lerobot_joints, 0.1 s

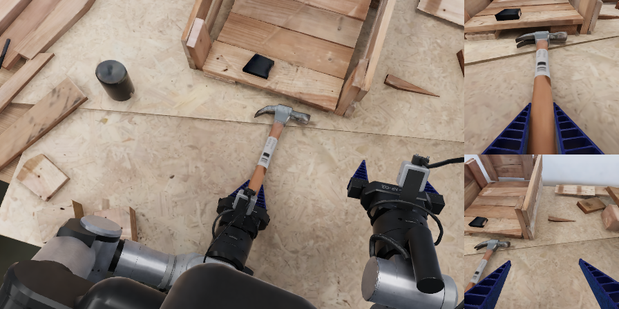R joints -11 -7 -7 -139 -15 86 -93, 440 -215 252, 82 14 -56, 17 -99 0, 103. L joints -26 16 -82 -86 -47 79 -14, 356 26 26, 91 0 -42, 0 -100 0, 33. Camera 149 4 1120, 23 9 -97, 36 -93 0
{"right_j1.pos": -10.7, "right_j2.pos": -7.2, "right_j3.pos": -6.7, "right_j4.pos": -139.4, "right_j5.pos": -14.9, "right_j6.pos": 86.2, "right_j7.pos": -93.4, "right_grip.pos": 100, "left_j1.pos": -26.3, "left_j2.pos": 16.2, "left_j3.pos": -82.0, "left_j4.pos": -86.0, "left_j5.pos": -47.1, "left_j6.pos": 79.2, "left_j7.pos": -14.3, "left_grip.pos": 32}

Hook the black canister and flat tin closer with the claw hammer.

{"right_j1.pos": -10.7, "right_j2.pos": -7.2, "right_j3.pos": -6.7, "right_j4.pos": -139.4, "right_j5.pos": -14.9, "right_j6.pos": 86.2, "right_j7.pos": -93.4, "right_grip.pos": 100, "left_j1.pos": -26.2, "left_j2.pos": 16.3, "left_j3.pos": -82.2, "left_j4.pos": -85.9, "left_j5.pos": -46.7, "left_j6.pos": 78.9, "left_j7.pos": -14.4, "left_grip.pos": 0}
